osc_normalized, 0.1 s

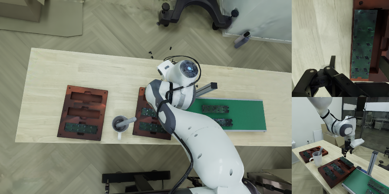R 689 -51 116, 6 1 -100, -98 16 -6, 76. Camera 454 204 1004, 20 -18 -96, -3 -98 18

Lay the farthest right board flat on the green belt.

[0.001, 0.000, -0.009, 0.000, 0.000, 0.000, -0.72]
